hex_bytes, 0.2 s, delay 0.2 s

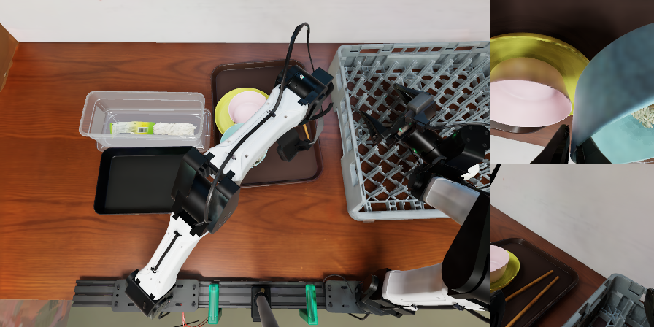R 303 577 347, -61 3 79, 77 -24 60, 90. L 30 667 327, -36 90 25, -66 -5 -75, 5. Camera 792, 0 94 33, 100 0 0

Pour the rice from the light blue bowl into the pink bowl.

80080080080080080001279D6E98169348537D2FFF
